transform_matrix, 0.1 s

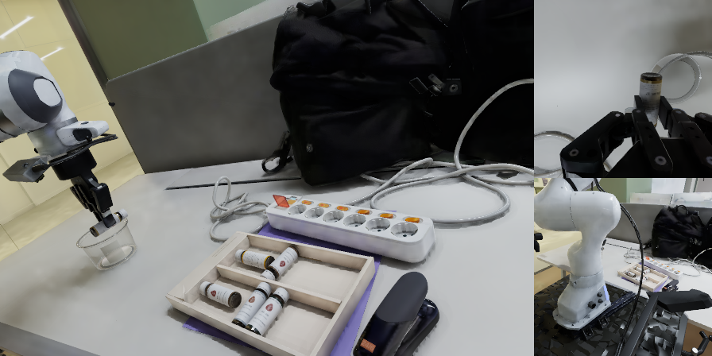R 466 326 115, 0 0 -100, 21 98 0, 23. Camera 94 -331 351, 79 50 -37, 41 -86 -30
matrix: -0.977 0.213 -0.001 0.466 0.213 0.977 -0.004 0.326 0.000 -0.004 -1.000 0.115; gripper: 0.023

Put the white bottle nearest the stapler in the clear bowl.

matrix: -0.977 0.213 -0.004 0.470 0.213 0.977 -0.004 0.340 0.003 -0.005 -1.000 0.115; gripper: 0.000
